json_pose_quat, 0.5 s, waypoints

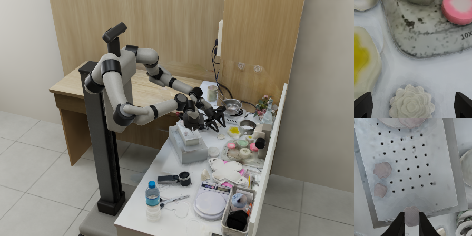R 395 13 199, -14 31 -94, 90 43 1, 11. L 487 255 64, 69 -27 -67, -36 -93 1, 62. Camera 863 -1439 1310, -29 77 -56, 93 36 0
{"right": {"position": [0.395, 0.013, 0.199], "rotation": [0.143, -0.524, -0.835, -0.093], "gripper": 0.011}, "left": {"position": [0.487, 0.255, 0.064], "rotation": [0.077, 0.898, -0.167, 0.400], "gripper": 0.062}}

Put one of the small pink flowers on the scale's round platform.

{"right": {"position": [0.527, -0.054, 0.191], "rotation": [0.089, -0.683, -0.706, -0.164], "gripper": 0.009}, "left": {"position": [0.488, 0.255, 0.064], "rotation": [0.079, 0.899, -0.167, 0.396]}}
